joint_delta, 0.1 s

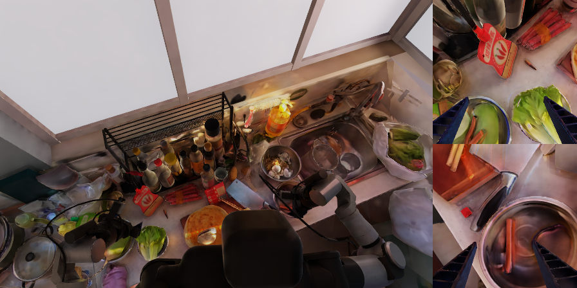R joints -10 -59 5 -121 -71 92 -136, 275 -274 99, 3 31 -95, 98 -18 -2, 75. L joints 46 55 50 -132 88 67 114, 237 417 202, 51 -20 -84, -40 -92 -2, 103. Camera 40 55 1202, 46 -1 -89, -5 -100 -2

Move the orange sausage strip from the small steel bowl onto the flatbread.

R543457437513479500469501
